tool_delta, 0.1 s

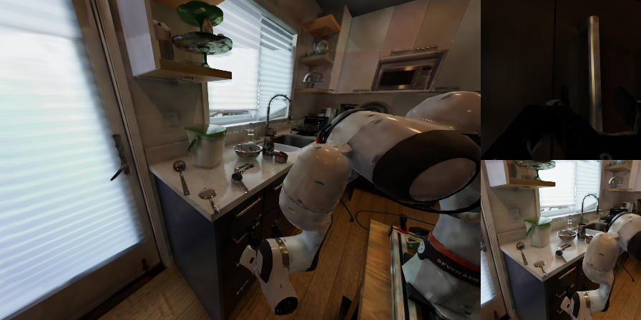R 45 596 547, -23 27 93, 24 95 -21, 51. Camera 377, 0 37 93, 100 -1 0

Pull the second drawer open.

R494506509497496499501
